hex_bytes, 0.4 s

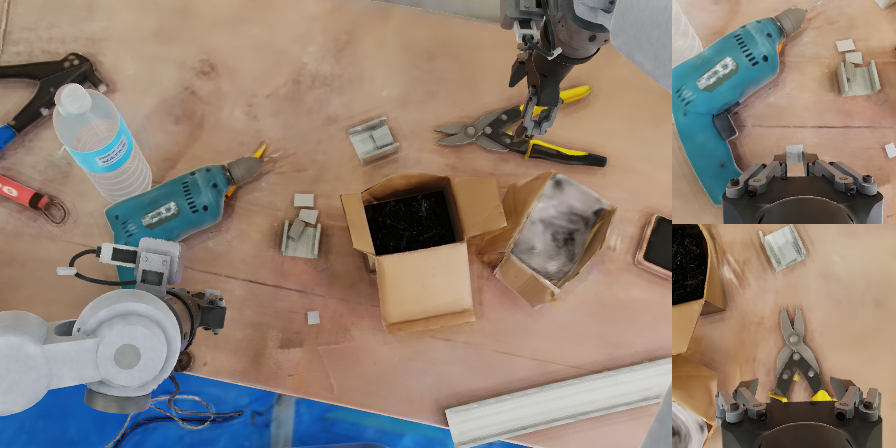R 241 911 472, -12 99 0, 1 0 100, 82. L -162 944 222, 10 93 36, 98 -3 -18, 17. Camera 992, 0 95 32, 100 0 0

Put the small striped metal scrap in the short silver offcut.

80080080080080080015FCD49FD9425A8893C4CFFF
